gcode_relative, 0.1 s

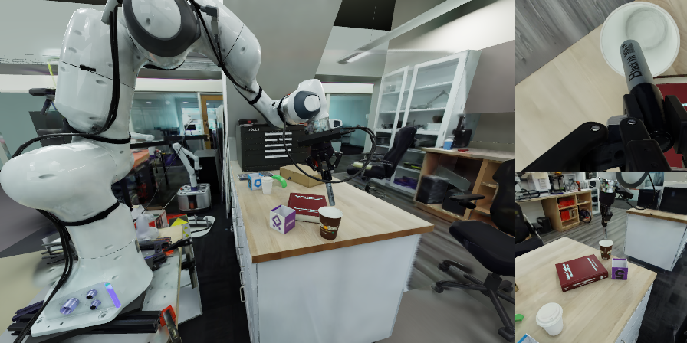R 689 5 246, 19 -17 -97, -66 71 -25, 22. Camera 214 -476 455, 35 89 -28, 93 -37 -2

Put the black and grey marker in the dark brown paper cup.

G91 G1 X0.2 Y0.0 Z-2.0 A0.0 B0.0 C0.0 S0.3
